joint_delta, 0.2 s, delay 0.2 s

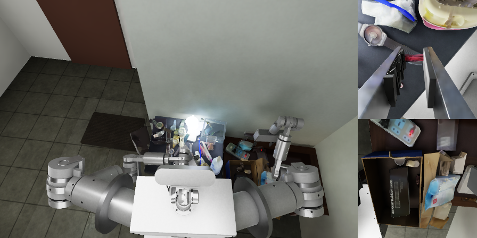R joints 121 -60 -71 -101 10 140 -7, 414 -530 221, -2 -1 -100, -1 -100 1, 96. L joints 47 104 -13 -72 -31 90 -32, 292 -75 147, 12 -23 -96, -89 -46 0, 17. Camera -172 11 1486, 52 2 -86, 3 -100 0

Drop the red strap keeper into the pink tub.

L490506513516482487499495
